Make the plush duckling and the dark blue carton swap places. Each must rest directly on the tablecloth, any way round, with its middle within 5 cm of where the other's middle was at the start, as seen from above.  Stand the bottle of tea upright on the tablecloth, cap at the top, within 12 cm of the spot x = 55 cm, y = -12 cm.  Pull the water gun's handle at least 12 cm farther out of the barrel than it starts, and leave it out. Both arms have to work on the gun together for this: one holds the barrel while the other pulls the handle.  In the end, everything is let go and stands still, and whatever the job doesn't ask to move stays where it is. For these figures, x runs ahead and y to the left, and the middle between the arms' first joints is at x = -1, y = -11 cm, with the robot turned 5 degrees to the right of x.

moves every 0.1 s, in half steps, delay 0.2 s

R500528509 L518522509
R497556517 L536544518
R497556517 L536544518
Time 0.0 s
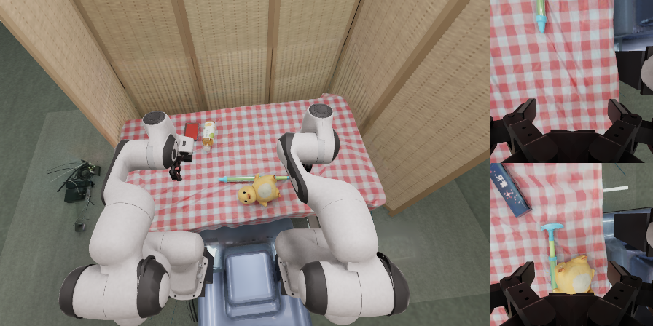C561 R560735380501600501499501400085e559651261 L434739374501600496500496400085e435651259

R497576520498498501460 L550562519
R496588522498498501460 L558574522499496498500
R496598527498498501464 L567584526
R495580521498498501474 L555570519
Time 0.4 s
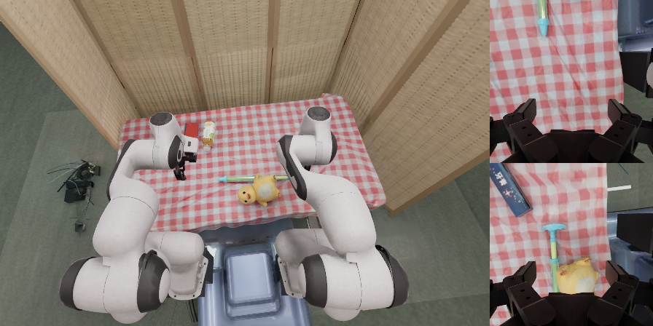C561 R560742382501600501499501400076e559650265 L438744377500600497499497400085e435650263

R495584521498498501483 L555572519499496498460
R492586524498498501493 L557572523502496499460
R492596529 L565580525502494499463
R493580522 L554566517501494497472
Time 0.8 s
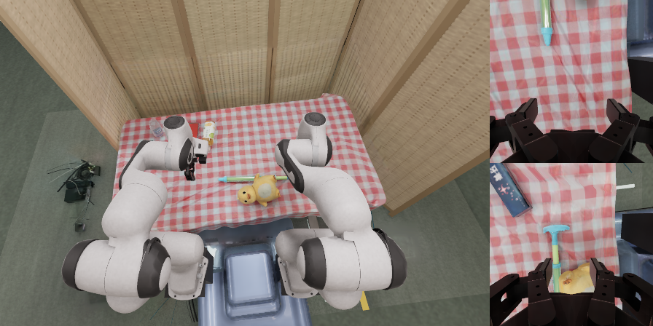C561 R560753385501600501500501400045e559647273 L446753380500600497499497400078e435647270

R491584522 L557570518499496498481
R490588525 L558574522499496498490
R490596528499496503500 L565580525
R490580521 L555568519
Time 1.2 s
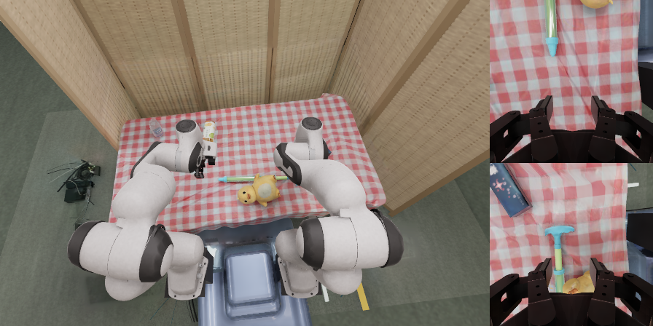C561 R560764389501600501500501400045e559645284 L453761384499600499499499400046e436645279

R490584521 L558570522498494496500
R489588523 L561570527498494496500
R488596529 L568576532501494497500
R488578524 L557564527
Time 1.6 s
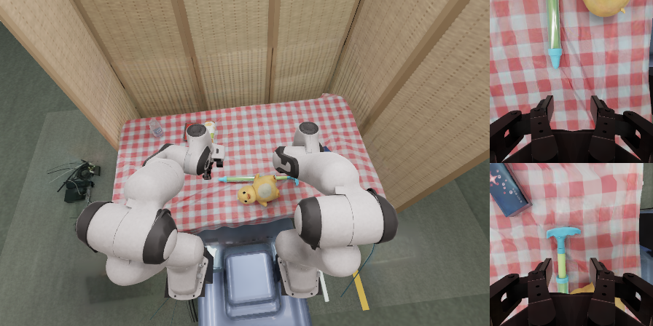C561 R559775392501600500500500400045e559644296 L459770386499600499499499400045e438644289

R489572523 L559568528
R489562523 L555566528
R490554525 L554566531
R489548522499496503500 L549562529
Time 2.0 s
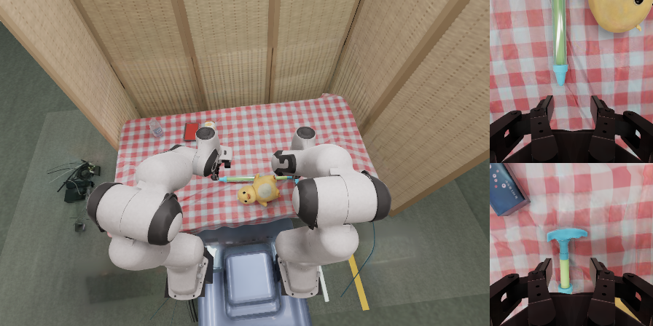C561 R559786394501600500501500400045e559645308 L467778389500600500501500400045e440644300

R489538519 L539550523
R491526513 L532544519
R492516511 L527536518
R491510509 L526532516
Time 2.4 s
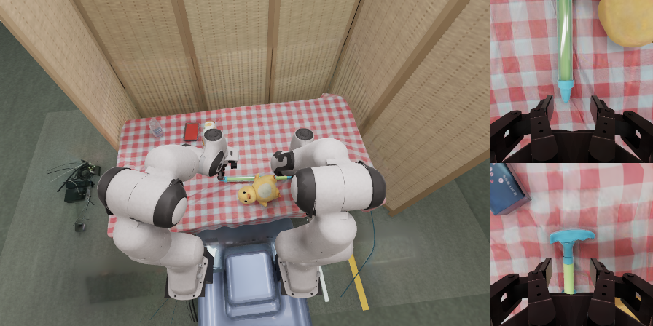C561 R559791396500600500501500400045e559646315 L473785392501600499501499400045e441646310

R492508506 L525530514
R491508505 L524528512
R493508504 L522528511
R495506503 L522526511503498501500
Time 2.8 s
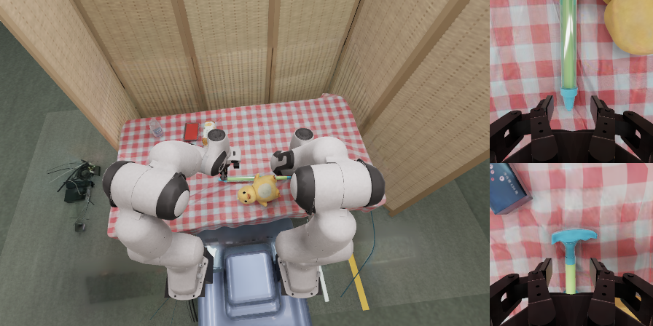C561 R558792397500600500502500400045e559646316 L475789394501600499501499400045e442647315

R499504503 L521526510
L517522507
L513518504
L510514506
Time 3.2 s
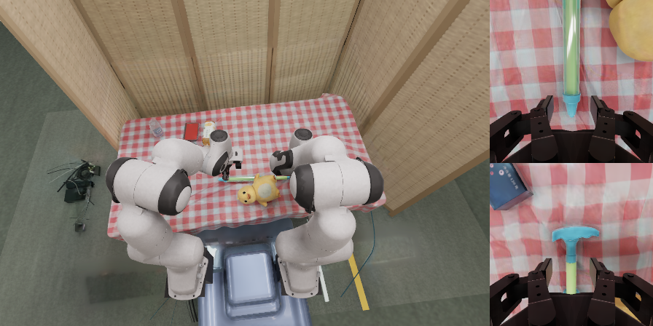C561 R557793397499600500502500400045e559647318 L477791395500600500501500400045e442648318

L507510505
L506508504
L505506502
L503504501
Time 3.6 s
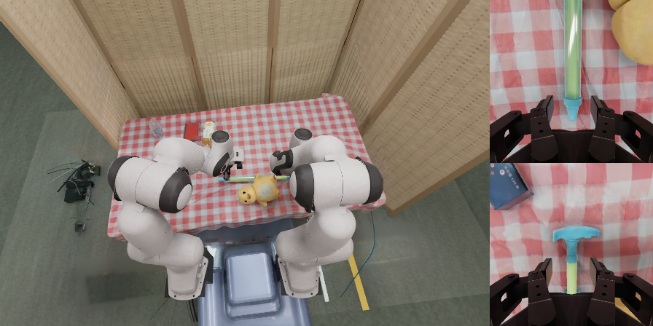C561 R557793397499600500503500400045e559647318 L478792395500600500502500400045e443649320

hold
hold
hold
hold
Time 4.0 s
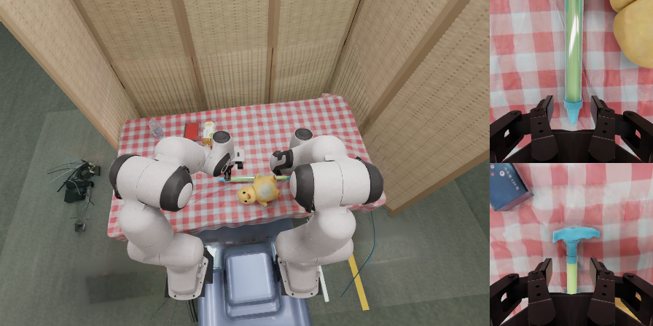C561 R558793397499600500502500400045e559647318 L479793395500600500502500400045e443649321

R499528498 L497528499
R501556497 L498556496
R500574496 L498574496
R500584491 L498582492
R500574491 L498570492
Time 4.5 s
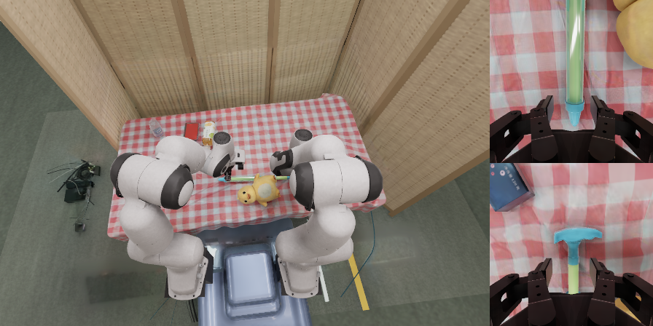C561 R558795398499600501502501400045e559648320 L479796396500600501502501400045e443650323

R500558496 L498552496
R500536500 L500530500
R499520503 L500512504
R498508505 L499502507
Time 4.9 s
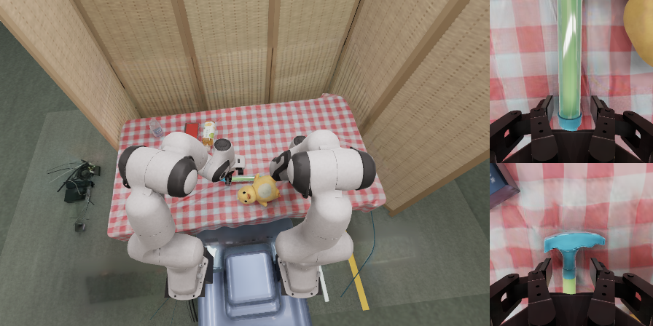C561 R558805396500600500502500400045e558651329 L479806394500600500502500400045e444654332

R498504505 L498498505
R498502505 L498498505
R497504504 L497500504
R499504503500500500460 L496500502500498500460
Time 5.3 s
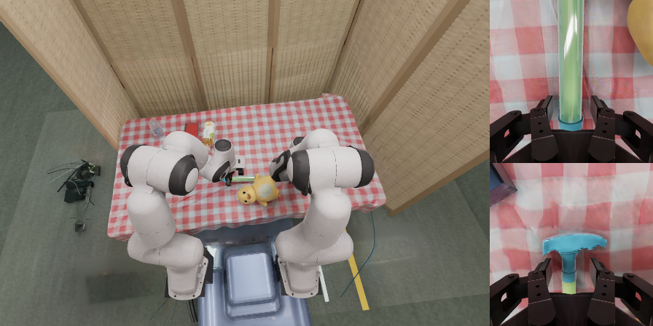C561 R558806396500600500502500400045e558652331 L479807394500600500502500400045e445655333

R498504501500500500460 L498500501500498500460
R498504501500500500460 L498500501500500500460
R498502501500500500469 L500500500500500500467
R498500501500500500478 L500500500500500500475
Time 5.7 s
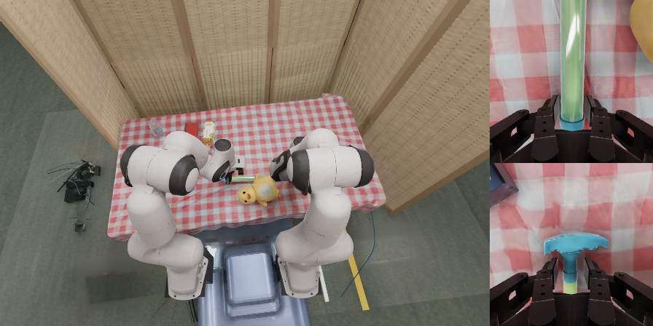C561 R558807397500600500502500400027e558652331 L479807395500600500502500400029e445655333

R499500498500500500483 L499500498500500500475
R499500498500500500483 L499500498500500500475
R499500498500500500483
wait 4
R508498498
R517496498
R538496499
R561496500
R589496502
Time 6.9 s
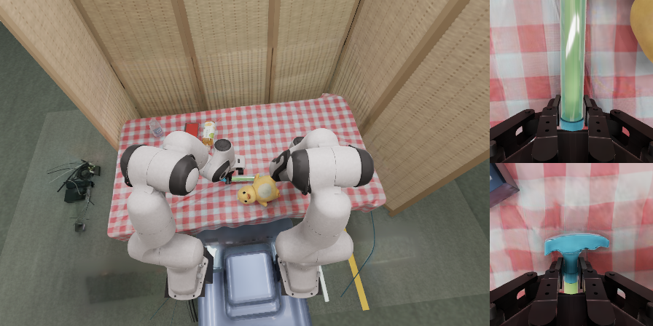C561 R558807397500600500502500400017e559652332 L479807395500600500502500400025e445655333

R609496503
R593496502
R595496501
R590496501
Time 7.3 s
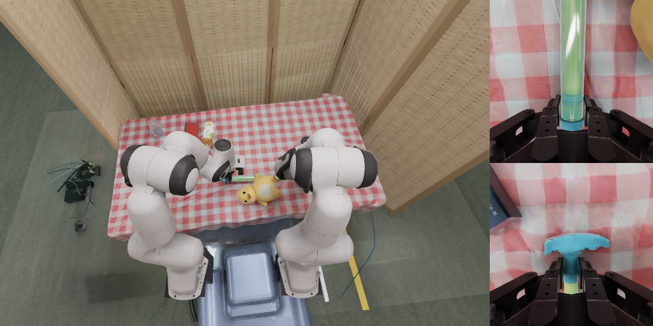C561 R567807397499600500502500400017e561652332 L479807395500600500502500400025e445655333

R579496500
R577496501
R572496501
R565496500
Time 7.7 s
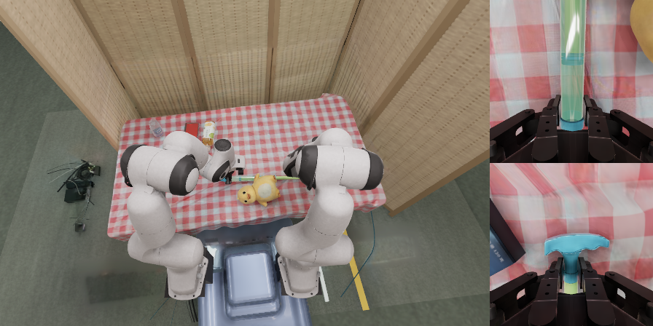C561 R578807397500600501502501400017e565653332 L479807395500600500502500400025e445655333

R559496501
R545496500
R540496500
R536496500
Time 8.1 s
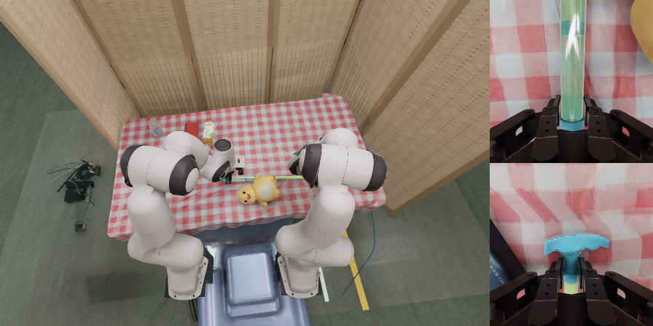C561 R585807397500600501502501400017e567653333 L479807395500600500502500400025e445655333

R538496501
R540496500
R540496500
R540496500
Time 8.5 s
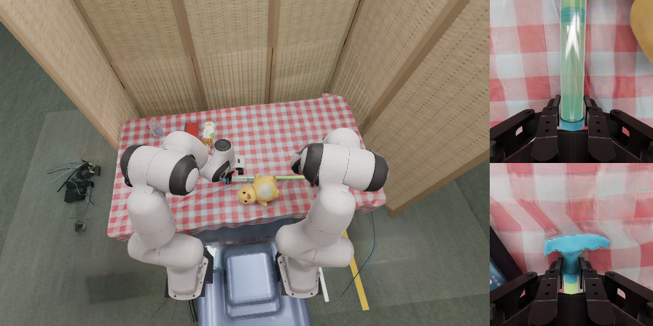C561 R588807398500600501502501400017e568653333 L479807395500600500502500400025e445655333

R536496500
R529496499
R524496499
R520496499
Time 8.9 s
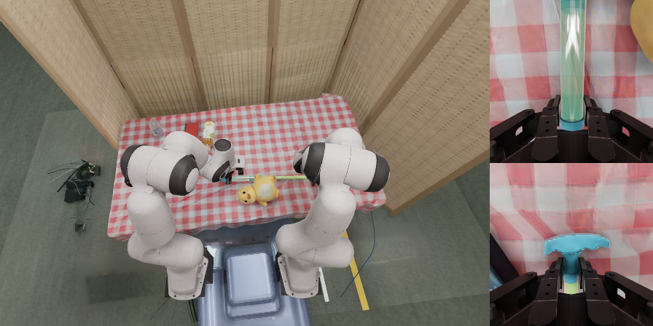C561 R591807398500600501503501400017e569654333 L479807395500600500502500400025e445655333

R520496499
R520496499
R517496498
R513496498
R505496497
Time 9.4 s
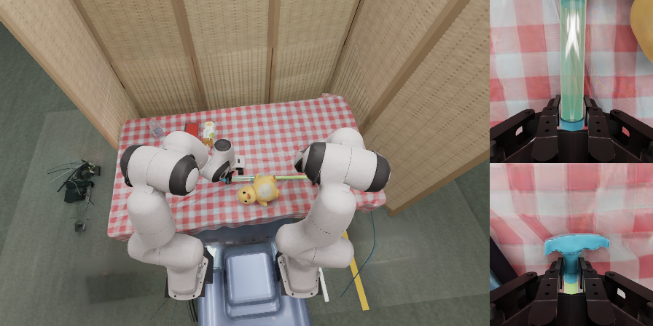C561 R592807398500600501503501400017e569654333 L479807395500600500502500400025e445655333

hold
R496498497
R496498497
R496498497
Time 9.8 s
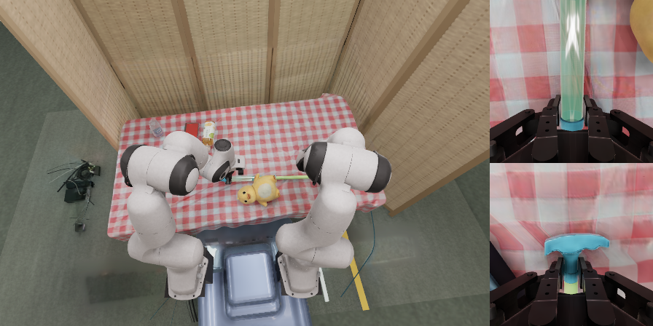C561 R594807398499600500503500400017e570654333 L479807395500600500502500400025e445655333

R497498499
R497498499
R497498499
R497498499
R497498499
R497498499
R497498499500500500528 L500500500500500500520
R497498499500500500528 L500500500500500500520
R497498499500500500527 L500500500500500500520
R498496501500500500518 L502498504500500500514
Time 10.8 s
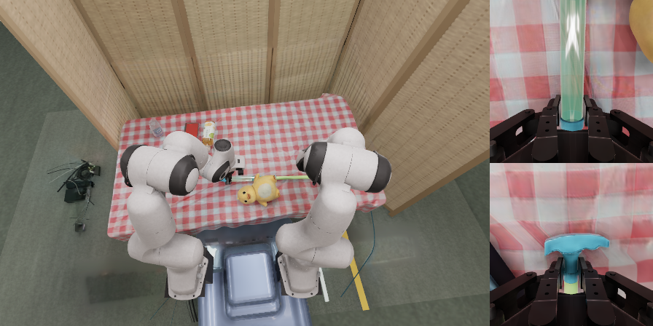C561 R594807398499600500503500400023e570654333 L478807394500600500502500400028e445655333

R498498501500500500509 L505496509500500500505
R498498501 L505496511
L505496511
L505496511
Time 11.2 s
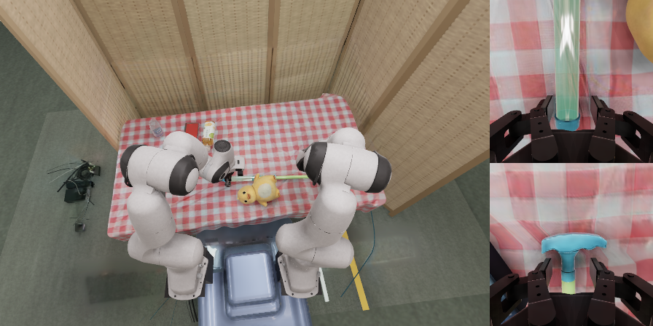C561 R594806398499600500503500400045e570654333 L478807393500600500502500400045e445655333

L505496509
L505498504
hold
hold
